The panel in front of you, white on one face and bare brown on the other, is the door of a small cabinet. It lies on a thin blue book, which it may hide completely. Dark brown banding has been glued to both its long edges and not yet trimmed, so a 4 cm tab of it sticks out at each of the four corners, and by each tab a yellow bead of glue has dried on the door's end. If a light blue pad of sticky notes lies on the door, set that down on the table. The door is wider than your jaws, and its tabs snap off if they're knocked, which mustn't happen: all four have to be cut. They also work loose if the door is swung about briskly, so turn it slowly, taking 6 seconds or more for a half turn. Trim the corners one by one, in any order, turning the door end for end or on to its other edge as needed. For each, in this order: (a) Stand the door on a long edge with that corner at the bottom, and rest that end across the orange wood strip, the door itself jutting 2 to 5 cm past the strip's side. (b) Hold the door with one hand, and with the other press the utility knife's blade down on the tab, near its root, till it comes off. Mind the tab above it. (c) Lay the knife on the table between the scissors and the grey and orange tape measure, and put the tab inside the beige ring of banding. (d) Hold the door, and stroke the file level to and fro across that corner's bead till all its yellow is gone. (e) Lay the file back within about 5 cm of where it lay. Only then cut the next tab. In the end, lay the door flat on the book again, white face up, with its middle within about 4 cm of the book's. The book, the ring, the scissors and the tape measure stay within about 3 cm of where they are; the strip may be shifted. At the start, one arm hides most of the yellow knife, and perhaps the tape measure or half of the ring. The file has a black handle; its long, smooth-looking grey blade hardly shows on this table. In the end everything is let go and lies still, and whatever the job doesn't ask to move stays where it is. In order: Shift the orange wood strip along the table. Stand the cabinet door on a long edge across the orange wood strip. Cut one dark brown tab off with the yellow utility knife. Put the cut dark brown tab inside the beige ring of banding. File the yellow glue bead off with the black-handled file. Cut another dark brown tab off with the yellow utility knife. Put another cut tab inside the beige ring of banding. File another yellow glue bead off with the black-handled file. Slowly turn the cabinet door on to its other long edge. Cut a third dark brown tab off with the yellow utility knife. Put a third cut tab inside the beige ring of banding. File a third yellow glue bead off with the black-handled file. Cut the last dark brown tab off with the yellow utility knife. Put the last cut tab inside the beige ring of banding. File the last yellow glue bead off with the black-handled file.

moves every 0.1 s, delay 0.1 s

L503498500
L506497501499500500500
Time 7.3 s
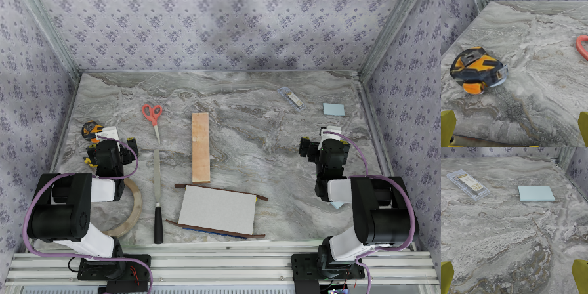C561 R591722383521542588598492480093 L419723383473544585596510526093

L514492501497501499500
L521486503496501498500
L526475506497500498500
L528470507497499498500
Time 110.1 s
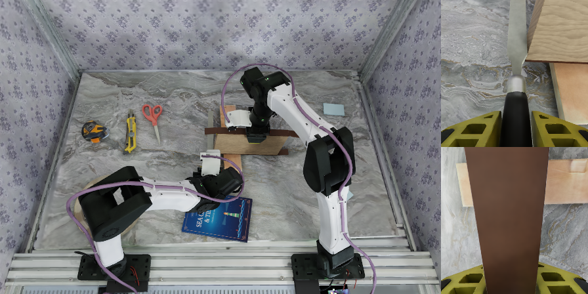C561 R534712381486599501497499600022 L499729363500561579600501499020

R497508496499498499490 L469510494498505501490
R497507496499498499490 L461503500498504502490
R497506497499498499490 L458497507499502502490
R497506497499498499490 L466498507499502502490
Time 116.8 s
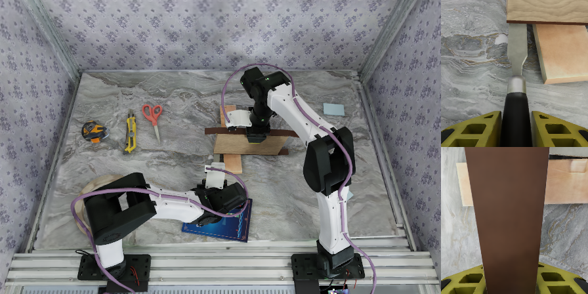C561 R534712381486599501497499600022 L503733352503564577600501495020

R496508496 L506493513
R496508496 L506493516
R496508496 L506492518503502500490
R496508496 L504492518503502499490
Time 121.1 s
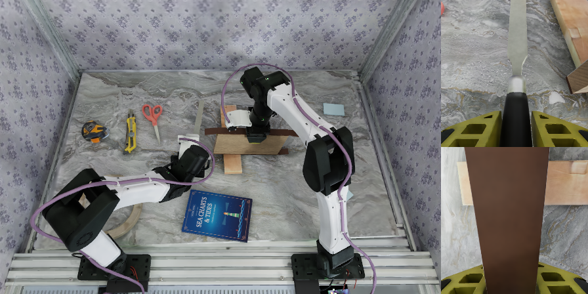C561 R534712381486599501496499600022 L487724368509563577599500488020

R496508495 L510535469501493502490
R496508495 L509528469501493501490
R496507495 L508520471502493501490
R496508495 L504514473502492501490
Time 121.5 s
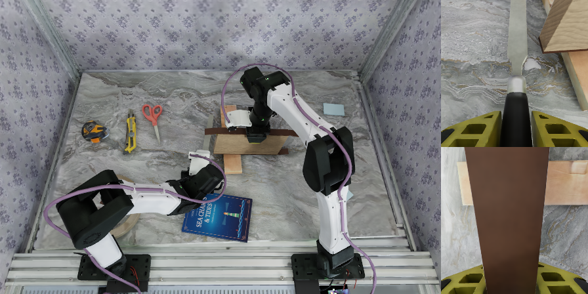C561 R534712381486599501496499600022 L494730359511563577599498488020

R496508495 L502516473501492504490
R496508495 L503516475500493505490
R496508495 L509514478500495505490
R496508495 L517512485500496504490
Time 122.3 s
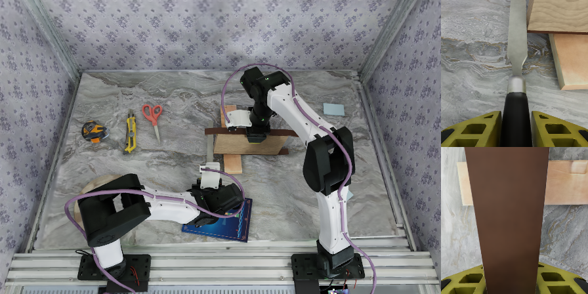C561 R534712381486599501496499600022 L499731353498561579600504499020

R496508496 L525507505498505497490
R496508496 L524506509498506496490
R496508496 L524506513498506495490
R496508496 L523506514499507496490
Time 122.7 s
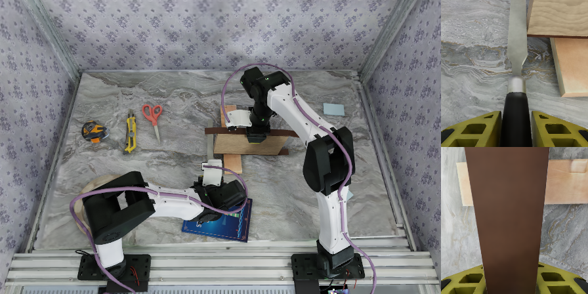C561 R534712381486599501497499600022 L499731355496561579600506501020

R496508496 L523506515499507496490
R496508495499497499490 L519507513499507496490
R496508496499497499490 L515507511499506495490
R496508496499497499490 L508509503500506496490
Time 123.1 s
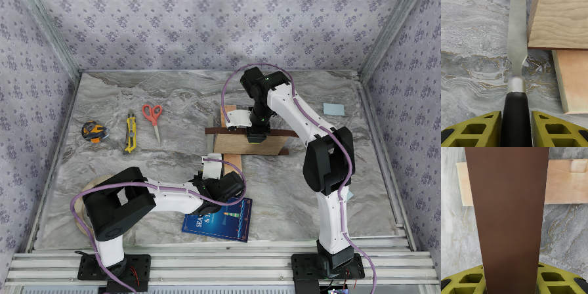C561 R534712381486599501497499600022 L499731360497562578600505500020

R496508496499497499490 L501511495500506496490
R496508496499497499490 L500513479500506497490
R496508496499497499490 L500511467499505498490
R496508496 L506506465500503499490
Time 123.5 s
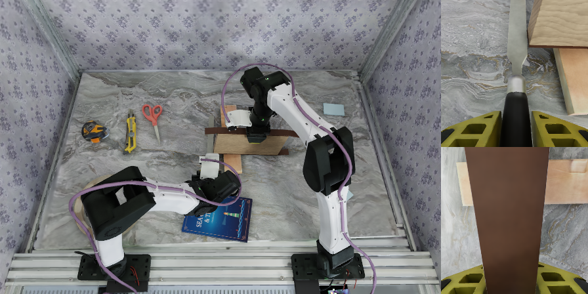C561 R534712381486599501497499600022 L499733359501563578600503496020

R496508496 L510503469
R496508496 L511503481
R496508496 L512501492501497501490
R496508496 L511500502502497501490
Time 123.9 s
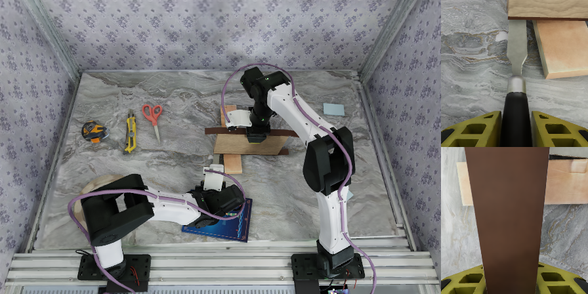C561 R534712381486599501497499600022 L503733351505564577600501493020

R496508496 L510502507502498502490
R496508496 L508502512503499501490
R496507496 L507502516503500501490
R496508495 L507501518503501500490
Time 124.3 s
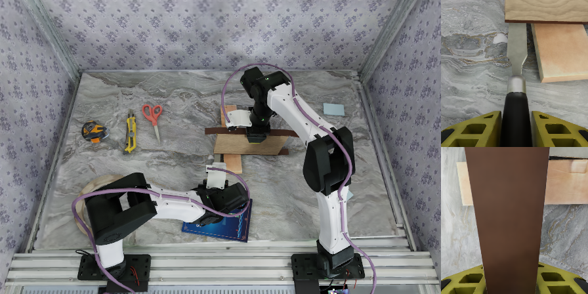C561 R534712381486599501497499600022 L504733352503565576600502495020

R496508496 L507501521503501500490
R496508496 L505501521504500500490
R496508495 L504500520504500499490
R496508495 L494500516505500499490
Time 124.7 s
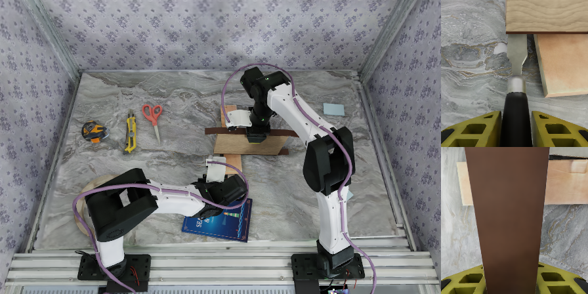C561 R534712381486599501497499600022 L503733357503566575600502494020

R496507496 L485499512505500499490
R496508496 L473498509505500499490
R496508495 L463496505504499500490
R496507496 L459492507
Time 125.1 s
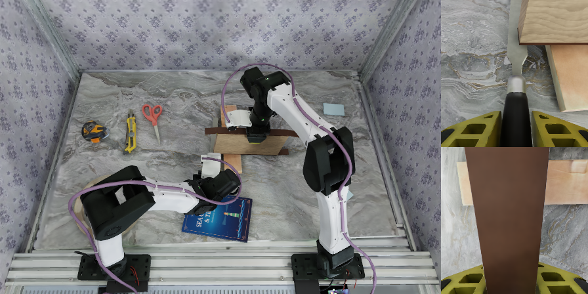C561 R534712381486599501497499600022 L498733360504565576600501494020

R496506497 L460489510
R497506497 L468492509
R497505497 L476494512
R497505497 L485496513500503501490
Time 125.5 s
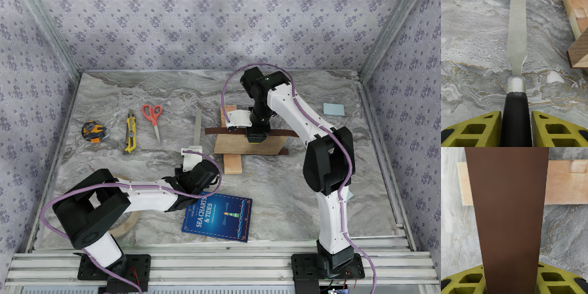C561 R534712381486599501497499600022 L486728365502563578600500497020

R497505498 L488498513500503501490
R497504498 L491497512500503501490
R497504498 L495496510500503501490
R497504498 L499497507
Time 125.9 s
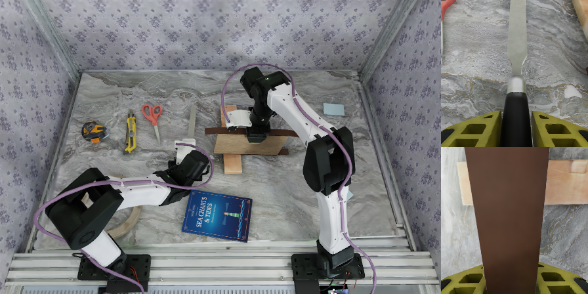C561 R534712381486599501497499600022 L481727369502564577600502496020

R497504498 L501495507
R497504499 L502494508
R497503499 L502493510
R497503499 L501493511
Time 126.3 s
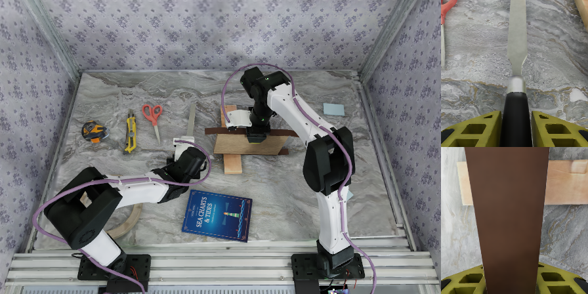C561 R534712381486599500496499600022 L480726371502564577600503495020

R498503499 L501493510
R498503499 L501495508
R498503499 L502497505
R498503499 L502499503
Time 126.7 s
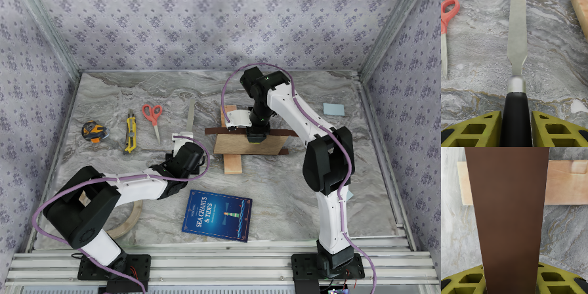C561 R534712381486599500496499600022 L480725374503563577600502495020

R498503499 L502500502
R498503499 L502500502
R498503499 L502499502
R498503499 L502499502
R498503499 L502500502
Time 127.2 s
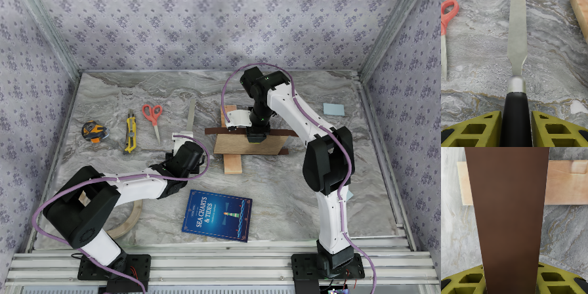C561 R534712381486599500496499600022 L480724374503563577600502494020

R498503499
R498503499
R498503499
R498503499
R498503499
R498503499
R498503499 L499501500500499499490
R498503499 L498502500500498500490
R498503499 L491503493500495500490
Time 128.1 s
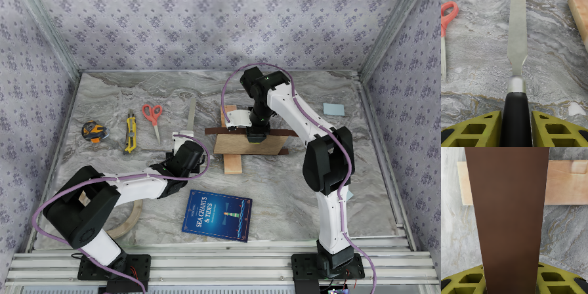C561 R534712381486599500496499600022 L480724375504563578600501494020

R498503499 L485504487500492500490
R498503499 L477506475499490501490
R498503499 L469508462498488503490
R498503499 L467508458498489504490
R498502499 L467507455498489505490
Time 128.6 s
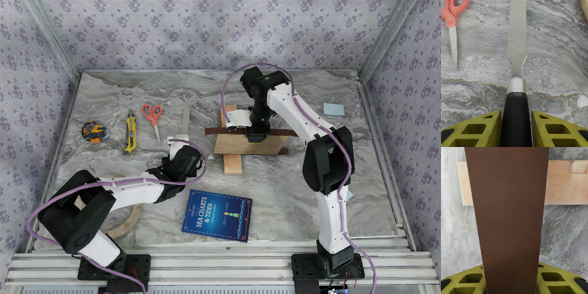C561 R534712381486599500496499600022 L476725370500563577600500500020

R498502498 L464509454497489506490
R498502498 L461510451497488507490
R498502498 L466510461497490507490
R498502498 L464510460498490507490
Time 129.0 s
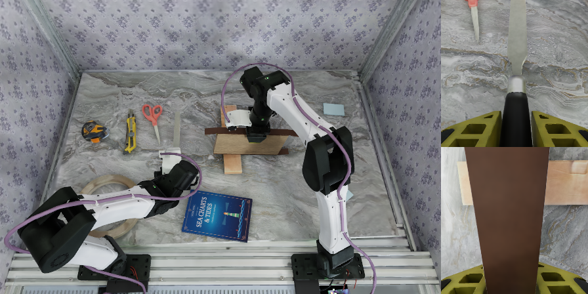C561 R534712381486599500496499600022 L471724359496564577600500505020

R498501498 L462509458499489507490
R499501497 L460509454499490507490
R499500497 L461506454500490505490
R499499497498499499490 L461505454502490504490
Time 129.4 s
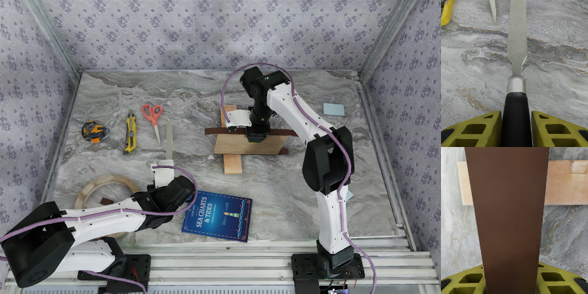C561 R534712381486599500496499600022 L466724347494564576600498509020

R499498497 L464508455503490503490
R499497496 L465511459503490503490
R499495495 L470516466502493504490
R500494495 L474517472503495505490
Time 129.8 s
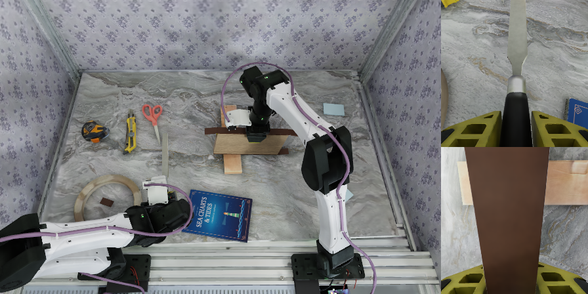C561 R534712381486599499496500600022 L465725336497564577599491511020

R499491495 L479518479504498506490
R499489495 L481518485504499507490
R499487496 L477520492504498509490
R498485496 L476519496504497509490
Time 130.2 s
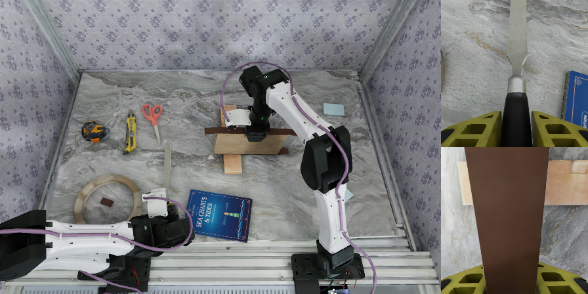C561 R534712381487599499496501600022 L466729330501565576599489509020

R499486496 L477514499505497509490
R498484496 L478512499505498509490
R498483497501500501490 L478511500505498509490
R498482497 L477510499505498509490
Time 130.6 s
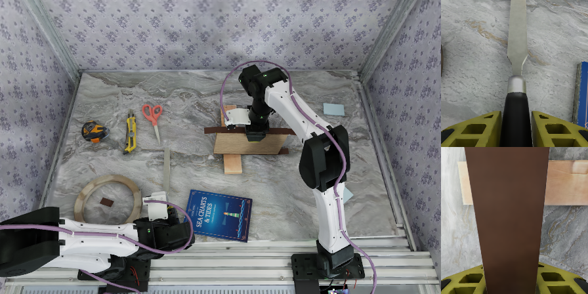C561 R533712381487599497496502600022 L465734329500566575599490509020

R498482497 L475509499505498511490
R497482498 L474510498504498511490
R497481498502500502490 L472511497503498512490
R498481498503500502490 L471511496502499512490
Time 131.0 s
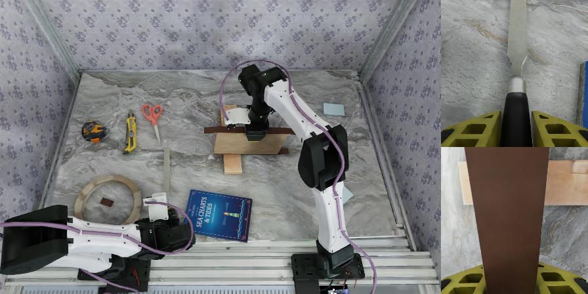C561 R533712382488599497496503600022 L465735330499564577599491510020

R498481497503500502490 L471511496502499513490
R498481497503500502490 L472510495501499513490
R498482497503500502490 L472509495501499513490
R498482497503500502490 L473508495501499512490
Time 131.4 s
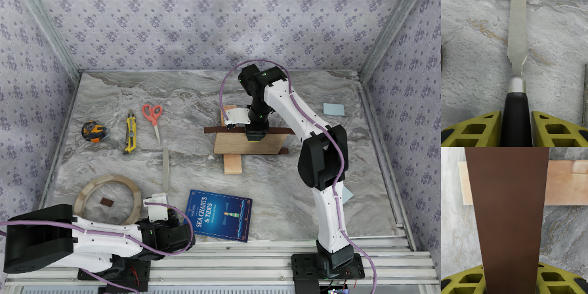C561 R533712382488599497496503600022 L465736330498563577599491510020

R498482497503500502490 L473508495500499512490
R498482497503500502490 L473508495500499512490
R498483498503500502490 L476507495500499511490
R498483500503500502490 L481505496500499509490
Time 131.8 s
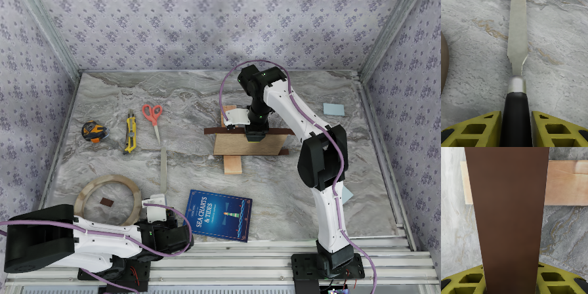C561 R533712380489599494495505600022 L462737330495562578599495510020

R498484504505500503490 L486503497500499507490
R498484507506501504490 L490502498499499504490
R497486509506501504490 L494501499
R497491508505501503490 L498500499
